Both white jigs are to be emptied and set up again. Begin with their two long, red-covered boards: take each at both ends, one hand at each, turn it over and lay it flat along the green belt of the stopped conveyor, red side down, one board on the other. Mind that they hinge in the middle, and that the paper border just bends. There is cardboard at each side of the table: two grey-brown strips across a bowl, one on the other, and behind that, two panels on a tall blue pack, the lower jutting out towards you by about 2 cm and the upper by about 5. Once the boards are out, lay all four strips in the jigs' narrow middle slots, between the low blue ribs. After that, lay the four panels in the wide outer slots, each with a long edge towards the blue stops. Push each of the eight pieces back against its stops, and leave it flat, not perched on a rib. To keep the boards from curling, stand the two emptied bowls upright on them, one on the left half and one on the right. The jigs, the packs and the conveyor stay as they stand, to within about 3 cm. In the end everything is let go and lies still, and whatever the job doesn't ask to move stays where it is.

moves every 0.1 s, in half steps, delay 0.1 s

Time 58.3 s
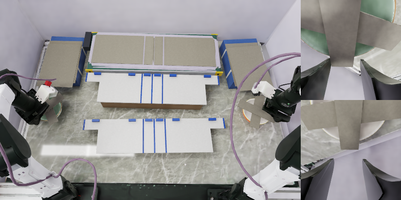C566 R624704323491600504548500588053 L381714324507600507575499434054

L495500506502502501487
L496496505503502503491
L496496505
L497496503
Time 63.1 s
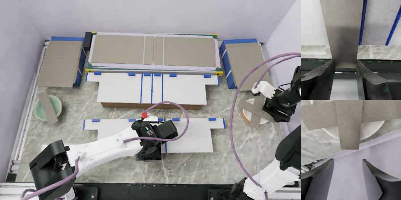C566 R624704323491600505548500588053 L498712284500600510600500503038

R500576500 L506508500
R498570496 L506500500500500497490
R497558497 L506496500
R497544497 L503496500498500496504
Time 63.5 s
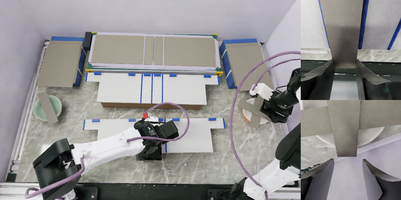C566 R625709324492599506548498588053 L498714284498600509600501503038

R497538495 L501496498
R495536490495500503500 L501496498
R495536488493500505500 L501496498498500499490
R493536486492500503500 L500496497
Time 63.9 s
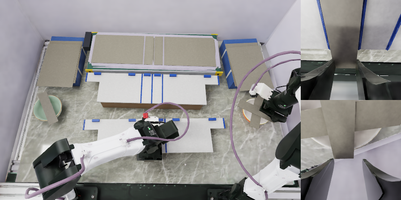C566 R625710325493599508548497588053 L498714284499600509600501503038

R492536488492500503500 L501496498498500499504
R494532489493500505500
R498520493
R500506497 L500496500498500499490
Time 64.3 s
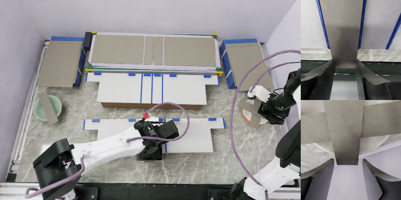C566 R624714324491599504548500588053 L498714284499600509600500503038

hold
L499498502500498500504
hold
R500496500
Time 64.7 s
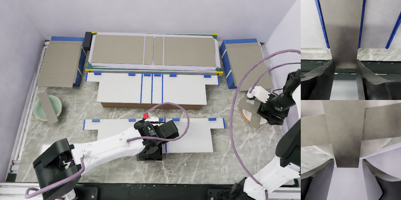C566 R624715324491599504548501588053 L499714283500600508600500503038

R500496500 L499498502500500500490
R500496500
R500496500 L500498500500500500504
R500496500
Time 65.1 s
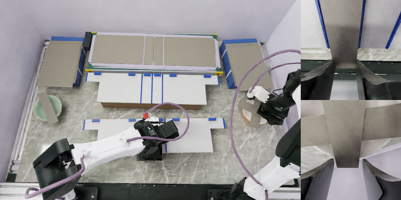C566 R624715324491599504548501588053 L499714283500600508600500503038

hold
R500496500 L500498500500500500490
R500496500 L497498503
L498498506500500500504
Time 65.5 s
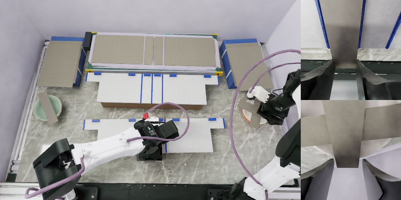C566 R624715324491599504548501588053 L499714283500600508600500503038

L496498505
L497498503
L499498502500500500490
hold
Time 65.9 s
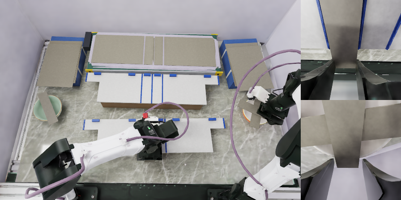C566 R624715324491599504548501588053 L498714284500600508600500504038

L499498502500500500504
hold
hold
L499498502500500500490
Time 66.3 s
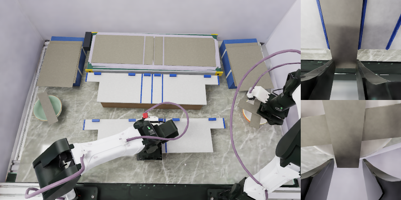C566 R624715324490599504548501588053 L498714284499600508600500504038

hold
L500498500501500498504
hold
hold
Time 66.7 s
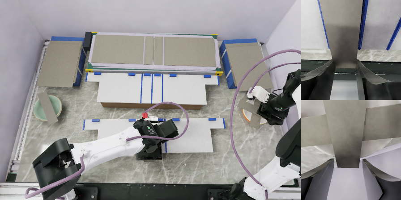C566 R624715323490599504548501588053 L498714284499600508600500504038

L500500500500500500490
hold
L500504500500500500504
hold
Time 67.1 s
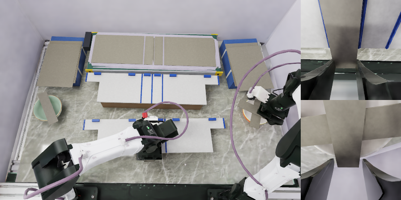C566 R624715323491599504548501588053 L498713284500600508600500504037

hold
hold
L500504500502500501514
L500502500502500501513
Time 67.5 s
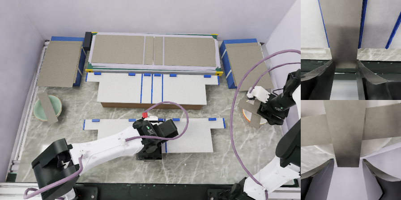C566 R624715323491599504548501588053 L498713284500600508600500504038

R502498501500500500490 L493474505500500500510
R502498501500500500490 L484446512
R502494501500500500479 L454420547501494498500
R503490500500500500486 L426398582503490497500
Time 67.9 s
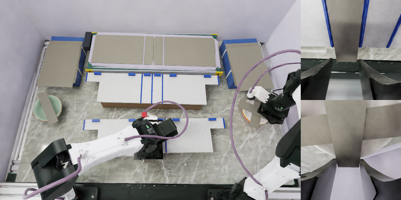C566 R624715323490599504548501588042 L497711285500600508600500505050

R507466498501500498490 L395408605504484498500
R511442494501500498493 L377426611502484501500
R467414501501510496493 L368450600500488503500
R421396505501520496493 L365462594499490504500
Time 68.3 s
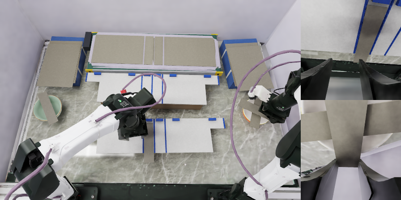C566 R624711323490599504548501588038 L482698303502599512598496518050

R368410505498532496490 L359468586502490501500
R333430506495538496490 L357468579504490501500
R324458495493548496504 L350474569507490501500
R330476485491556498500 L347476560507490501500
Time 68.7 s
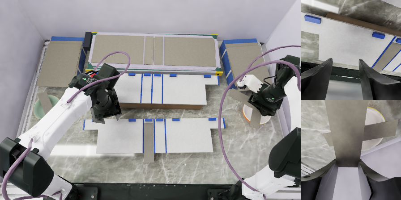C566 R605696326492599508555498584037 L458695318498599513595498531050

R335488473493562496490 L343484549509492502500
R336496463494564498490 L341488542509492502500
R338506449495564496504 L339496530510492504500
R338514439495564496500 L337504520512492505500
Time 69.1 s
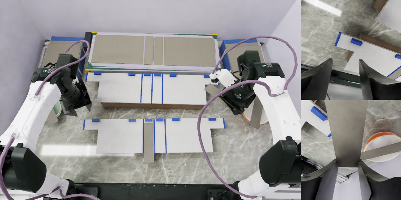C566 R577692324493599508570499572037 L431693325495599513591499542050

R345522431495566496490 L345518508512492505500
R346526430500566497490 L352532496510492506500
R353530422501566498504 L389550494509496505500
R355534419504568498500 L418560497509500505500
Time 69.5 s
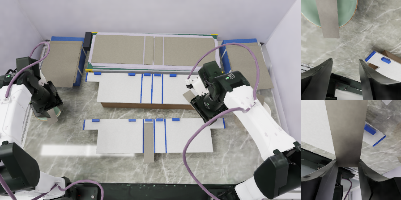C566 R551693312495600506584501555037 L405696323490598515585501553050

R361538413504568498500 L458550506510506504500
R365544409507568498490 L481534515511508502500
R376554405507568498490 L493516520511506502500
R384560405508568499504 L497506521510504501500
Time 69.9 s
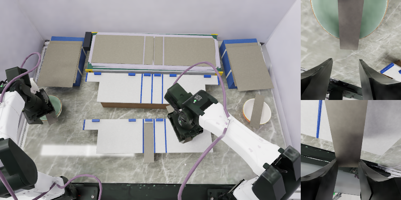C566 R528697296497600506594501535037 L398704321488598515585502553050

R404562424508562499500 L500502516508504499500
R418564442510556501490 L501502511506504500500
R440566477510546498490 L502502510
R457572497510536495504 L503502508
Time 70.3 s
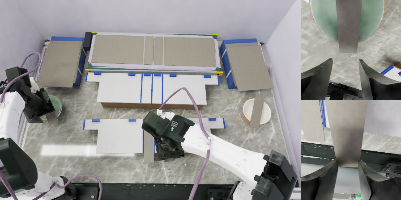C566 R514703281496600507599503513037 L397704322488598517585501552050

R475564510508524494500 L502502507
R488550514507516492490 L502502504
R496536510508508494490
R498530509507504492504
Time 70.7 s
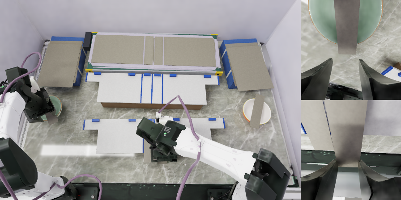C566 R509707281497600508600503502037 L398705323488598519586500551050

R501530508507504492500
R503530505505502491500
R505528504505502491490
R505520504504500493490
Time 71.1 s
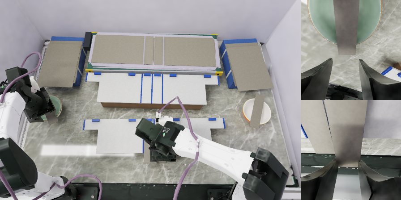C566 R509709281498599510600502501037 L398705323489598519586500551050

R502510504503500497504
hold
hold
R501498498498500499490
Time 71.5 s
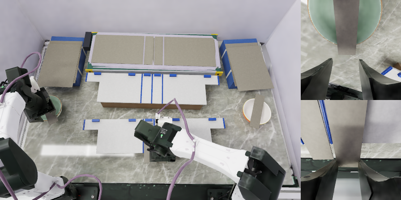C566 R509711282500599512600500501037 L398705323489598519586500551050

hold
R503498497498500499504
hold
hold
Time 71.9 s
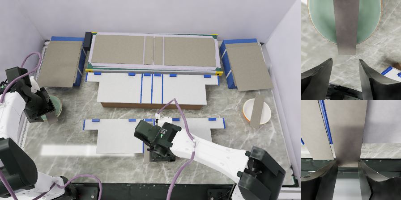C566 R509711282500599512600500501037 L398705323489598519586500551050

R503498497498500499490
hold
R501498498500500500504
hold
